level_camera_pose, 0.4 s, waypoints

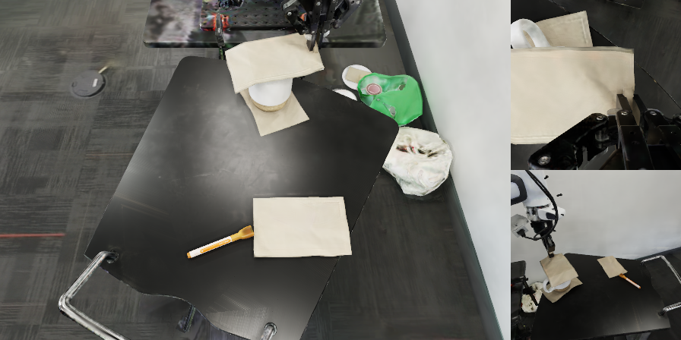R 102 418 472, 0 100 1, 97 0 23, 9. Camera 557, -1 89 46, 100 1 0
R525605368500600501597500523009

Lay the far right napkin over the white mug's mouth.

R525605368499600500598500521000
